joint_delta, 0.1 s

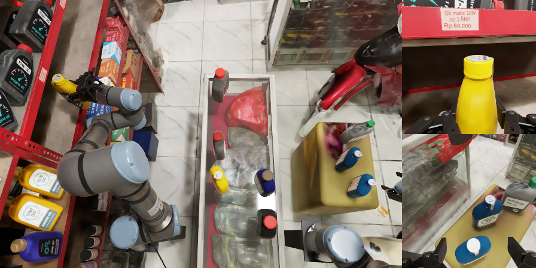R joints -144 -101 -137 -35 130 -94, 256 -672 54, 49 41 -77, 64 -77 -1, 88. L joints -73 -109 -115 28 148 -13, 531 647 368, 25 96 -14, 97 -25 -1, 55. Camera 20 2 1246, 34 11 -93, 5 -99 -10

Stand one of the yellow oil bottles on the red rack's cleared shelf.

R500500500500500500499 L523491513507479511461
